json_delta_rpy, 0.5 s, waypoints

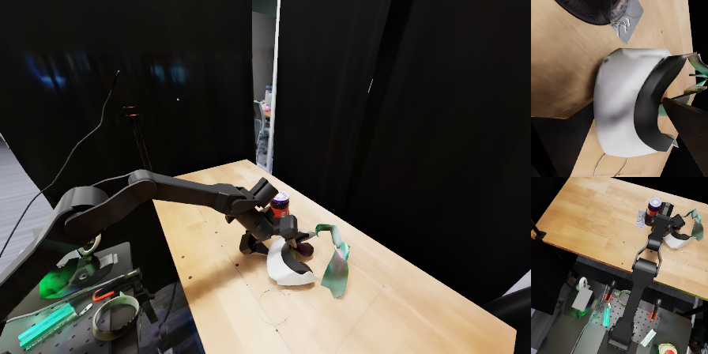R 593 -19 45, 53 -31 -79, 59 -54 60, 84. Camera 332 -320 501, 48 74 -47, 85 -53 3

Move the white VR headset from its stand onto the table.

{"arm": {"position": {"x": -0.8, "y": 1.8, "z": -2.7}, "rotation": {"roll": 0.4, "pitch": 0.8, "yaw": 0.3}, "grip": 0.93}}
